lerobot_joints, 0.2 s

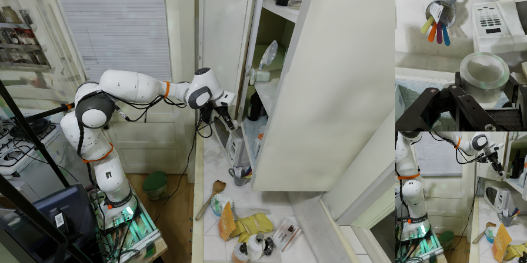R joints -8 -8 -4 -119 -12 138 22, 609 -154 417, 41 -22 -88, 47 88 0, 54. Camera -10 -688 1025, 46 62 -63, 80 -60 0
{"j1.pos": -7.9, "j2.pos": -8.5, "j3.pos": -4.2, "j4.pos": -118.8, "j5.pos": -11.5, "j6.pos": 138.2, "j7.pos": 22.5, "grip.pos": 61}

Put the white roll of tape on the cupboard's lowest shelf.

{"j1.pos": -8.7, "j2.pos": -0.2, "j3.pos": -6.0, "j4.pos": -108.8, "j5.pos": -8.8, "j6.pos": 137.1, "j7.pos": 18.1, "grip.pos": 15}
